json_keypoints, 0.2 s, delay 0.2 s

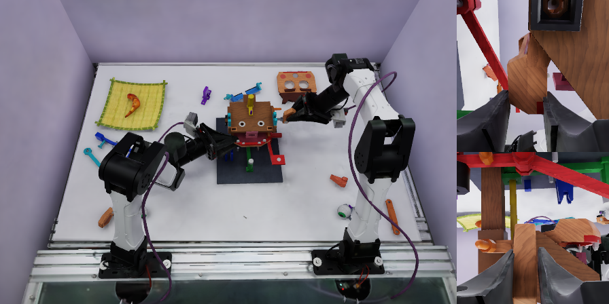R 410 -162 151, -2 52 -85, -100 0 3, 16. L 343 22 120, 53 -85 -2, 4 0 100, 27. Camera -164 54 954, 49 -2 -87, -2 -100 1
{"right": {"points": [412.9, -224.5, 252.8, 428.1, -161.8, 150.1, 392.2, -161.8, 151.0]}, "left": {"points": [279.9, 124.5, 122.5, 343.8, 22.4, 143.4, 342.1, 22.5, 96.7]}}

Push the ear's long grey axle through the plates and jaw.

{"right": {"points": [412.1, -218.4, 252.0, 419.8, -154.3, 150.3, 399.8, -154.5, 150.6]}, "left": {"points": [280.0, 124.5, 122.4, 343.6, 22.5, 129.8, 342.8, 22.6, 109.8]}}
